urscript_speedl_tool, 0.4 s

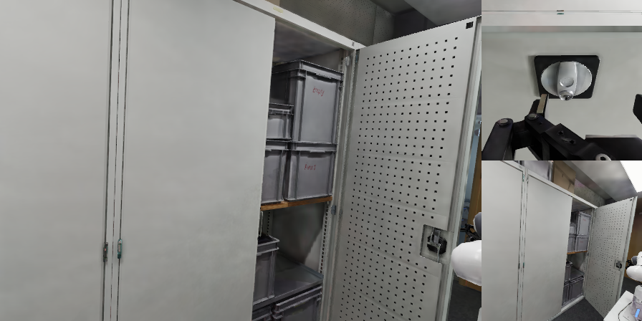R 969 386 1204, -100 -1 -7, 1 -100 0, 88. Camera 650, 1 8 100, 100 -7 0

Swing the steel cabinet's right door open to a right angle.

speedl(in_tool([0.000, 0.000, 0.000, 0.00, 0.00, 0.00]), a=5)
rq_move(1)
